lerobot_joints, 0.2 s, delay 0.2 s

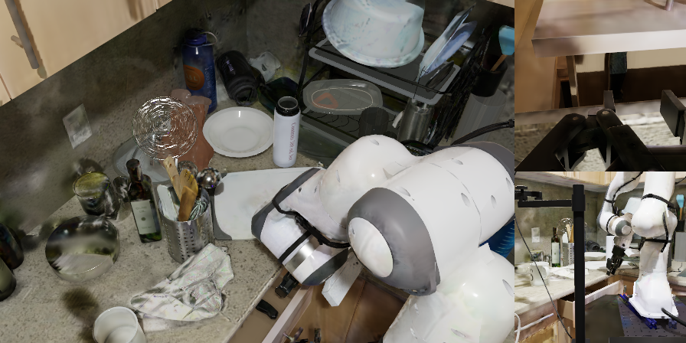R joints 49 -3 -18 -166 77 168 -98, 310 157 172, 9 31 -95, -80 59 11, 44. Camera -274 239 1206, 68 -1 -73, -2 -100 0
{"j1.pos": 49.2, "j2.pos": -2.7, "j3.pos": -18.3, "j4.pos": -165.8, "j5.pos": 77.3, "j6.pos": 167.7, "j7.pos": -98.5, "grip.pos": 50}

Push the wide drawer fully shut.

{"j1.pos": 48.6, "j2.pos": -3.3, "j3.pos": -18.9, "j4.pos": -166.5, "j5.pos": 75.4, "j6.pos": 165.8, "j7.pos": -97.8, "grip.pos": 50}
